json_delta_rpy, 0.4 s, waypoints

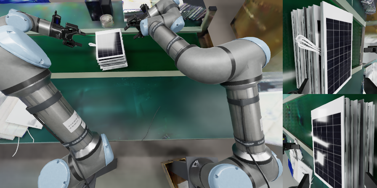R 767 97 179, -16 80 -58, 11 -57 -82, 87. L 710 372 180, 16 -81 -57, 11 -56 82, 87. Camera 78 -4 753, 43 2 -90, 3 -100 -1

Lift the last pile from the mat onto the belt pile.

{"done": true}
